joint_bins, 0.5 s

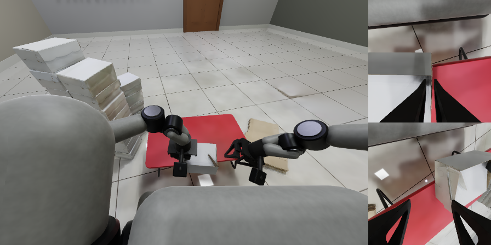R joints -68 79 -97 -122 -56 -23 -12, 317 -136 76, 17 51 -84, 13 84 53, 63. L joints -32 56 -54 -136 -44 -34 -88, 325 60 62, 0 -1 -100, 9 100 -1, 12. Torso joints 19. Base. Camera 63 60 534, 70 -1 -71, -1 -100 0

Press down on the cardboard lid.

146 133 127 135 122 148 170 188 97 131 110 130 139 135 139 33 128 128 128 128
